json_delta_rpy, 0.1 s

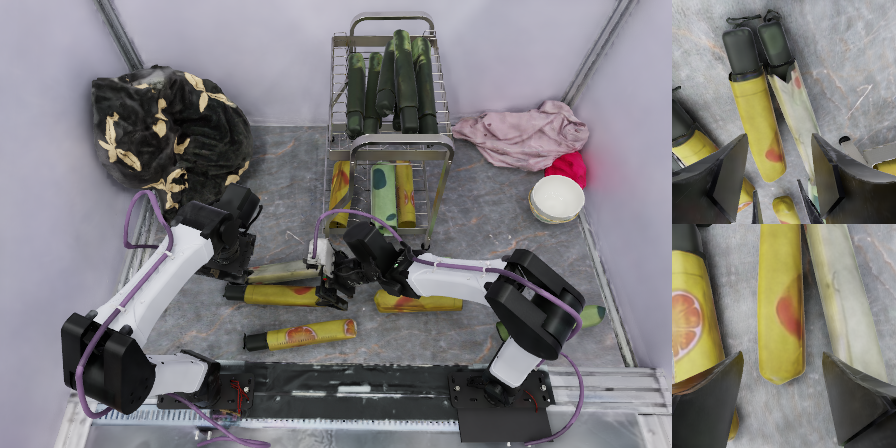R 207 65 79, 5 83 -55, 100 -7 -1, 65. L 234 229 140, 22 21 -95, 96 -20 18, 51. Camera -158 12 962, 51 2 -86, 0 -100 -2

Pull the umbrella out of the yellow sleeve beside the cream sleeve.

{"right": {"grip": 0.74}, "left": {"position": {"x": -2.2, "y": 5.1, "z": -7.7}, "rotation": {"roll": -1.1, "pitch": 1.0, "yaw": 1.4}, "grip": 0.59}}
